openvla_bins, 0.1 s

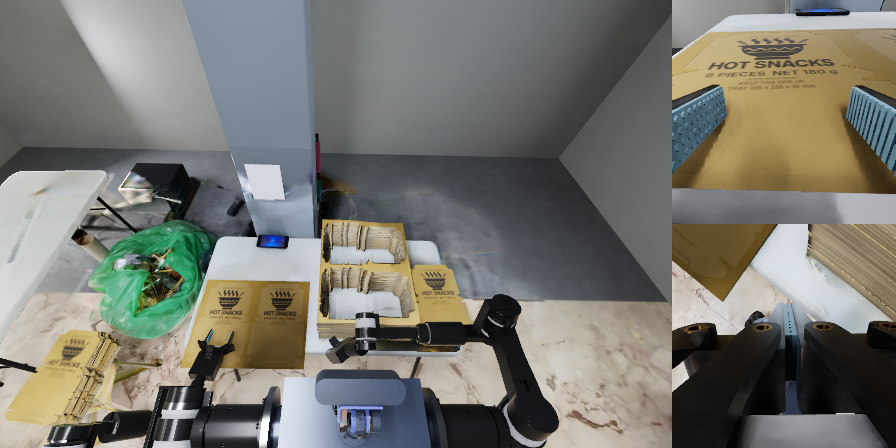R -24 506 1127, -33 43 84, 77 -40 50, 0. L -497 472 1258, 8 -54 84, 100 9 -4, 84. Camera 1305, 3 -63 -78

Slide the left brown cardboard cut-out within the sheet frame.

126 128 128 128 128 128 0 131 131 125 127 126 125 254
